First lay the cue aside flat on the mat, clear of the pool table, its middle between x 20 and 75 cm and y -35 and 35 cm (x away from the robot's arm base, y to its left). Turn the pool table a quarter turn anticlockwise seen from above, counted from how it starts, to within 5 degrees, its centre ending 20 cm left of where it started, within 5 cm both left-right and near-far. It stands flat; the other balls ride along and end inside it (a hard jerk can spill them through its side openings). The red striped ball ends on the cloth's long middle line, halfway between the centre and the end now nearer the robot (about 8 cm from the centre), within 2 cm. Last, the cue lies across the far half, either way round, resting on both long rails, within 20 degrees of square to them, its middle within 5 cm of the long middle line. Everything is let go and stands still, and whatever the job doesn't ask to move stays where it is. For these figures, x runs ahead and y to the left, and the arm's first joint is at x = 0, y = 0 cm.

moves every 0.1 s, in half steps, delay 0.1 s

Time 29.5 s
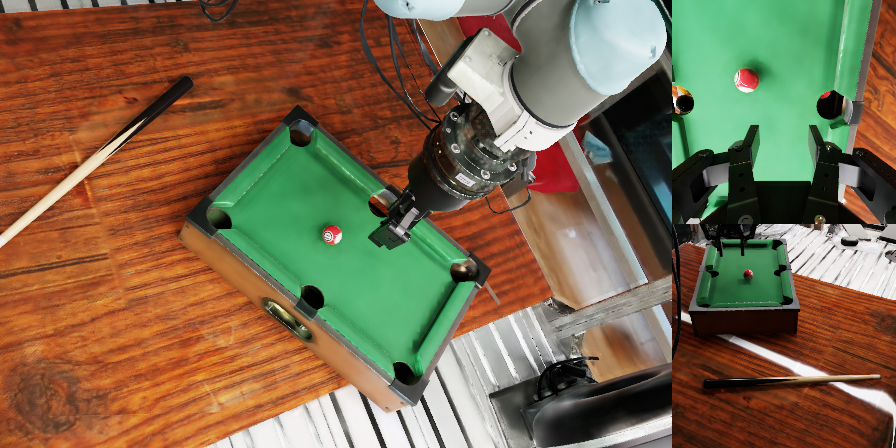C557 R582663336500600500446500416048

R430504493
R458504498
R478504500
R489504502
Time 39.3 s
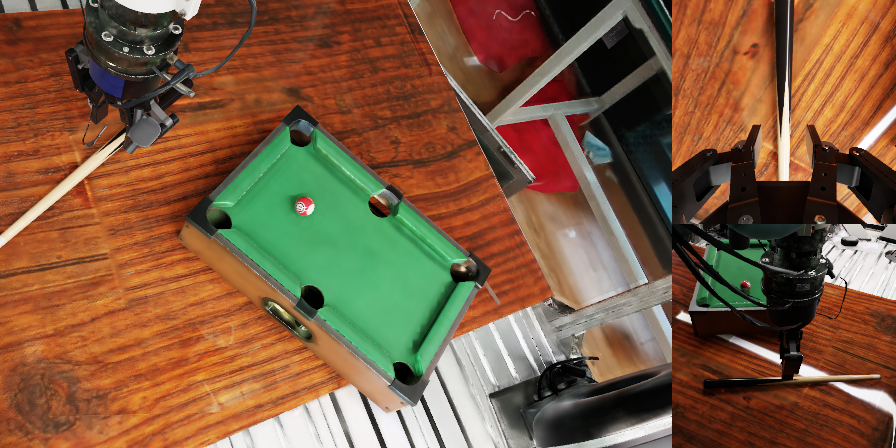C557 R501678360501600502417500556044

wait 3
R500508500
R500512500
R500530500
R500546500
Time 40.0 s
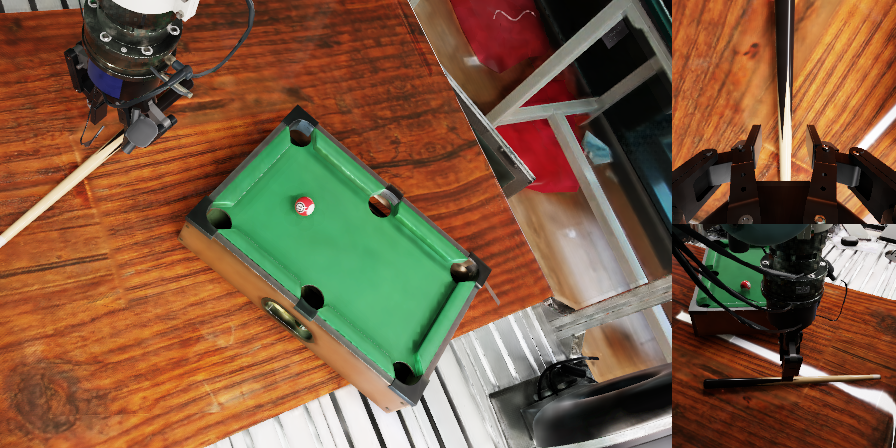C557 R501678360501600501417500556044

R500554500
R500558500
R500548500
R502536500
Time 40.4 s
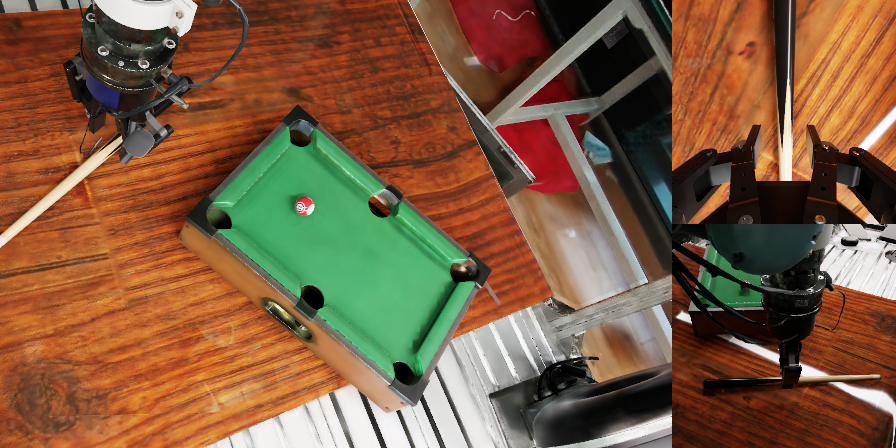C557 R501684360501600501417500556044

R502524500
R502514500
R502508500
hold
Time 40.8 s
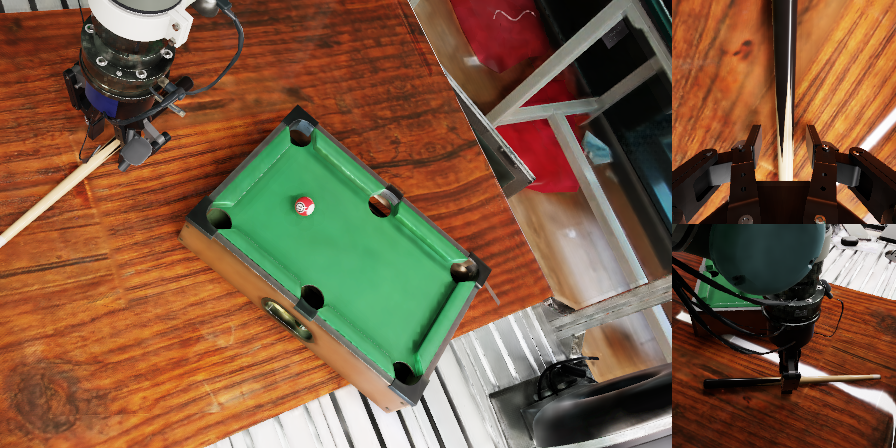C557 R501688360501600501418500557044

hold
hold
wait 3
R498498500500500500460
R498498500500500500460
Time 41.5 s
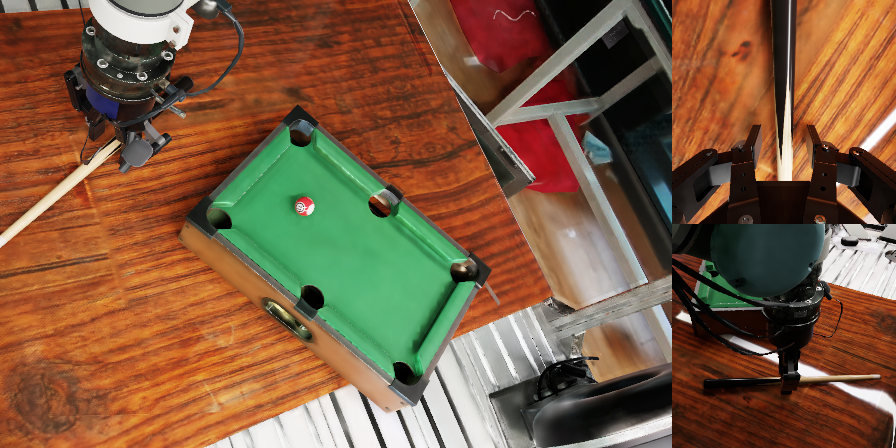C557 R501688360501600502417500556044

R498498500500500500460
hold
R498490500500500500467
R498480500500500500482
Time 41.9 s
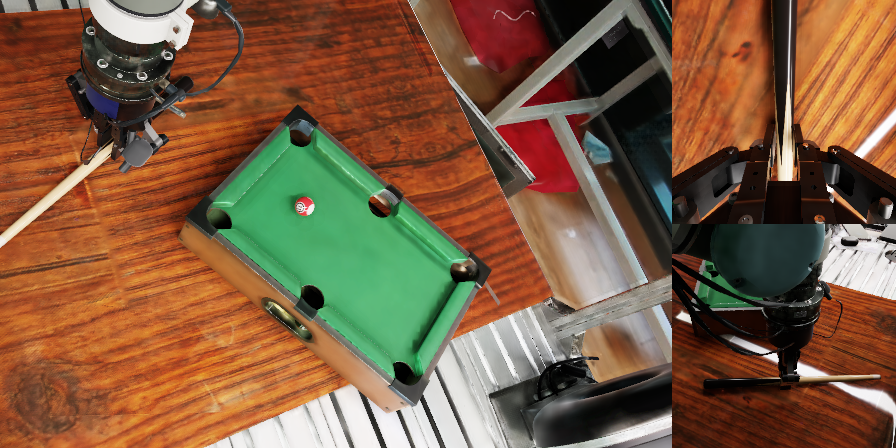C557 R501688360501600502417500556017

R500460500500500500485
R500440498500500500485
R500438498500500500485
R500442498
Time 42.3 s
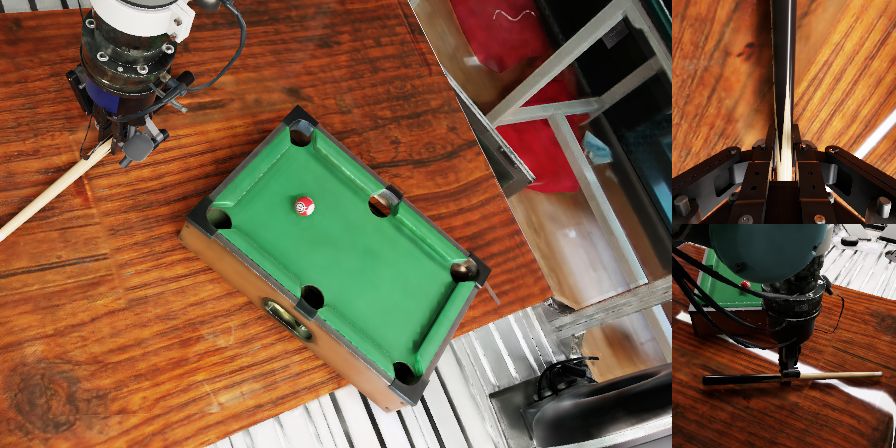C557 R501684360501600502417500556015

R500458500
R500472500
R500484500
R500490500
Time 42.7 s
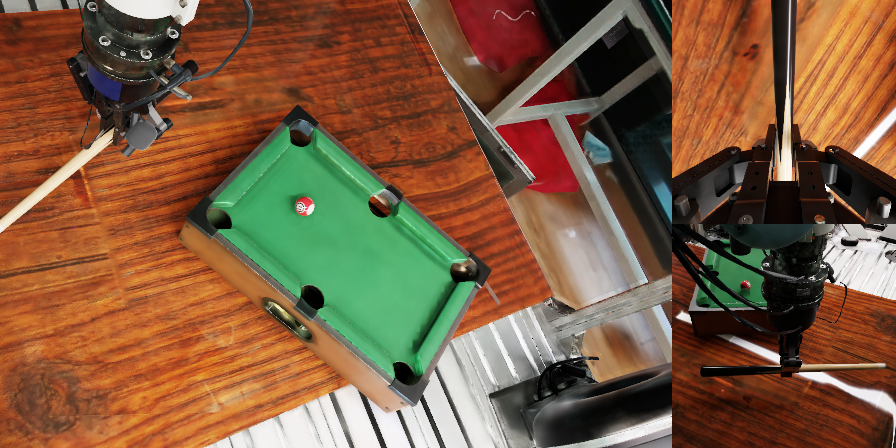C557 R501679360501600502417500556015

R500494498
hold
hold
hold
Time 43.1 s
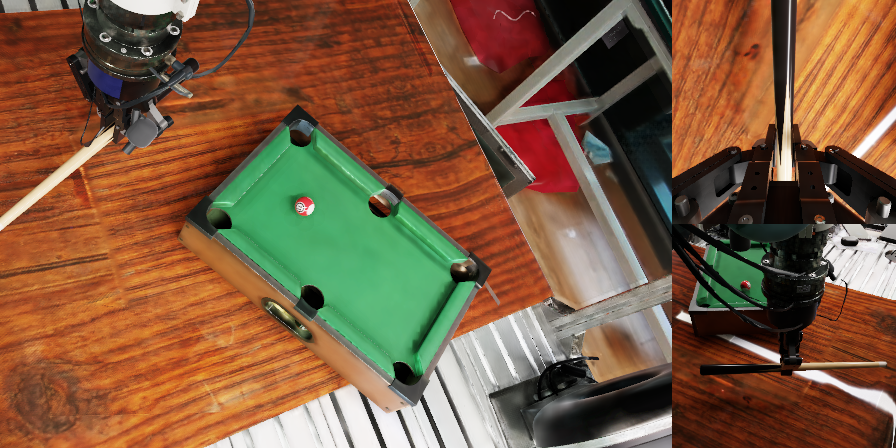C557 R501678360501600502417500556015

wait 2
R511490496
R522478492
R555446480
R585418470
R629410454
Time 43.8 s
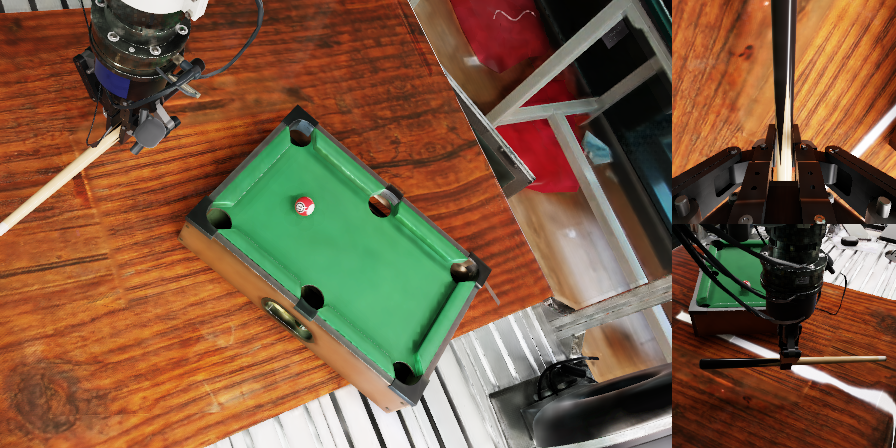C557 R504675358501600502417500556015

R666412440
R695436429
R714460423
R725478421
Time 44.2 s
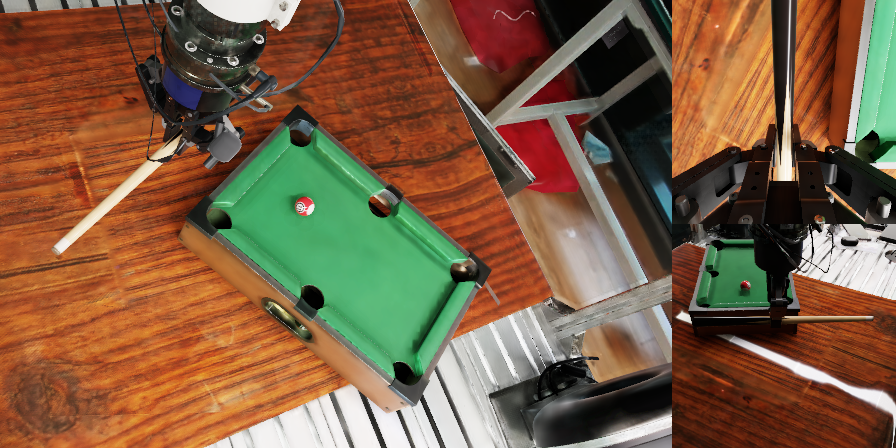C557 R522664351501600502417500556015

R731492420
R734498419
R736502419
R734504419
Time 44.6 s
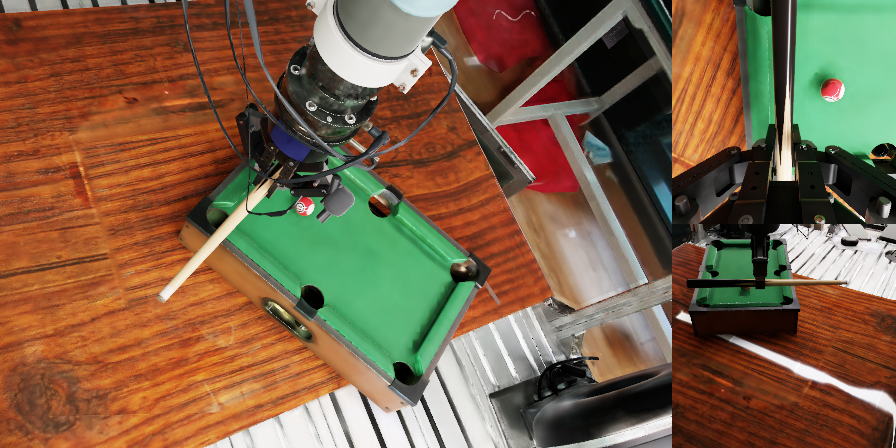C557 R549662341501600502417500556015

R734504419
R716506423
R701508431
R662518443
